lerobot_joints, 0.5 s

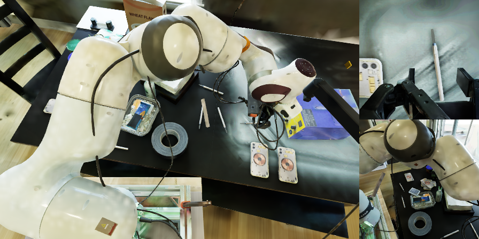R joints -17 63 -49 -93 57 127 12, 363 -561 57, 0 2 -100, 99 -14 0, 61. Camera -10 -188 809, 44 -3 -90, 0 -100 4
{"j1.pos": -16.5, "j2.pos": 63.0, "j3.pos": -48.8, "j4.pos": -92.7, "j5.pos": 57.4, "j6.pos": 126.9, "j7.pos": 11.8, "grip.pos": 68}

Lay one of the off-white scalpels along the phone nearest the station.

{"j1.pos": -19.2, "j2.pos": 64.5, "j3.pos": -47.3, "j4.pos": -88.4, "j5.pos": 55.5, "j6.pos": 127.1, "j7.pos": 4.2, "grip.pos": 68}
